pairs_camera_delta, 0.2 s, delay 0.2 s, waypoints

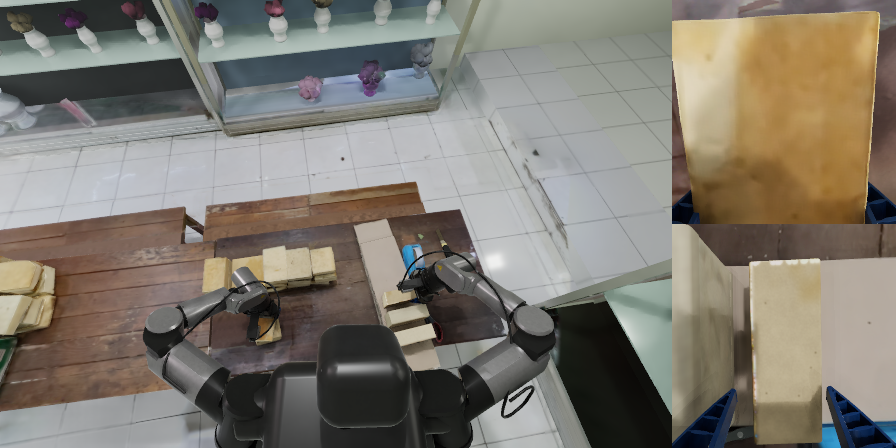R 289 270 1126, -31 50 81, -23 -86 45, 58. L -279 367 1138, -1 63 77, -100 -5 3, 78. Camera 1259, -1 -45 -89

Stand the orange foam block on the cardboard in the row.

R: position x=+2 y=-8 z=-10 rotation rx=+0.2 ry=-0.3 rz=-0.1 grip=-1 | L: position x=+1 y=+0 z=+0 rotation rx=-0.1 ry=+0.4 rz=+0.3 grip=-41
